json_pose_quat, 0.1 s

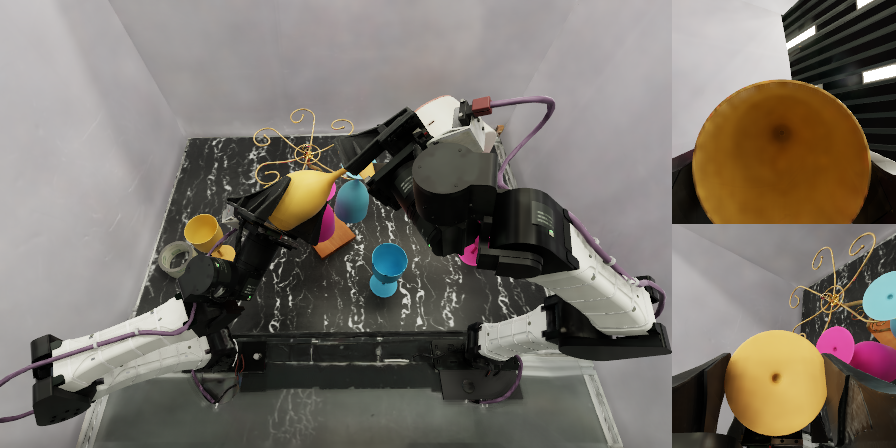R 200 -20 501, 93 33 -15, 8 -59 -81, 74. L 180 75 433, 80 -46 39, -6 58 81, 81. Camera -125 10 852, 51 2 -86, 0 -100 -3
{"right": {"position": [0.200, -0.020, 0.501], "rotation": [0.395, -0.722, 0.227, -0.520], "gripper": 0.074}, "left": {"position": [0.180, 0.075, 0.433], "rotation": [0.801, 0.397, 0.384, 0.230], "gripper": 0.081}}

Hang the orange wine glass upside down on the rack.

{"right": {"position": [0.197, -0.021, 0.506], "rotation": [0.362, -0.736, 0.203, -0.535], "gripper": 0.056}, "left": {"position": [0.182, 0.066, 0.428], "rotation": [0.820, 0.354, 0.393, 0.221], "gripper": 0.070}}
